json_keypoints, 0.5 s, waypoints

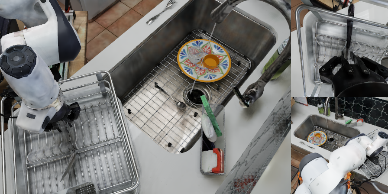R 157 -496 50, -3 -1 -100, 91 41 -3, 32. Camera 392 -792 777, 4 47 -88, 100 -7 1
{"arm": {"points": [160.3, -495.5, 170.4, 133.2, -506.9, 51.2, 180.8, -485.8, 49.7]}}

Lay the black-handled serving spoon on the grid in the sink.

{"arm": {"points": [160.3, -498.9, 166.1, 151.1, -503.0, 46.1, 169.3, -494.6, 46.1]}}
